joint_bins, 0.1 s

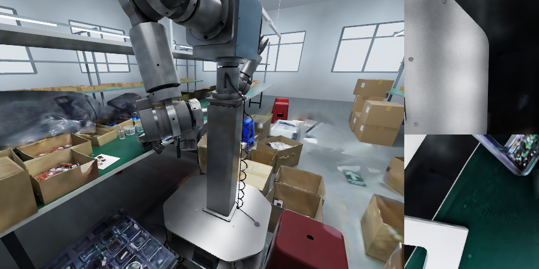R joints 115 -108 -23 12 -81 -56 -29, 347 -4 20, 2 0 -100, -97 25 -2, 62, tips -105 -36 152, -142 -110 148, -110 -121 150, -52 -80 42, -35 -101 42. L joints -71 -85 -46 73 -74 38 -131, 268 124 20, -33 -33 -89, 71 53 -46, 76, tips -107 43 150, -138 122 147, -113 138 149, -47 83 40, -29 104 39. Camera -275 735 401, 45 -81 -37, -88 -48 0

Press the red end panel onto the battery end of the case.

128 128 128 128 128 128 128 89 128 128 128 128 128 128 128 128 128 128 128 128 128 128 128 127 126 128 126 129 128 128 114 128 128 128 129 127 128 129 127 128 128 128 128 128 128 128
